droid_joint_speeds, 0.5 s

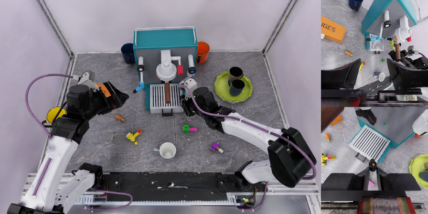R joints 37 80 45 2 4 -2, 316 -74 127, 70 46 -54, 58 -81 5, 20. L joints -12 48 51 -31 9 -35, 266 200 254, 81 -34 -47, -1 -82 58, 84. Camera -162 11 952, 49 3 -87, 1 -100 -2

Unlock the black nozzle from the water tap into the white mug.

[0.11, 0.04, 0.44, -0.79, -0.12, -0.02, 1.00, 0.00, 0.00, 0.00, 0.00, 0.00, 0.00, 0.00]
